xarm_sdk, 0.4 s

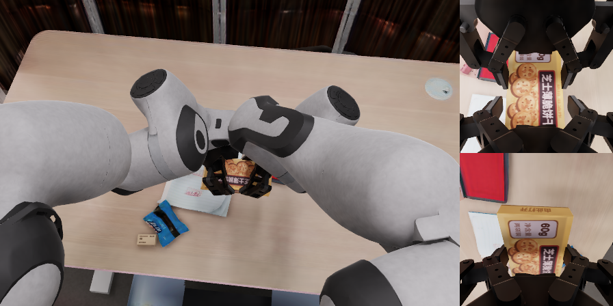R 481 -29 126, 0 45 -89, -100 0 0, 70. L 480 4 129, 0 -42 -91, -100 0 0, 85. Camera 51 -37 995, 48 5 -87, 10 -99 0
right.set_servo_cartesian([480.6, -29.4, 125.5, -180.0, 26.6, -90.1])
right.set_gripper_position(699)
left.set_servo_cartesian([480.2, 3.6, 129.2, 179.8, -24.7, -89.7])
left.set_gripper_position(850)

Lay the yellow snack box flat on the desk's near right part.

right.set_servo_cartesian([478.6, -39.9, 123.1, -180.0, 26.7, -90.0])
right.set_gripper_position(700)
left.set_servo_cartesian([480.2, 13.7, 149.1, 179.8, -24.8, -89.7])
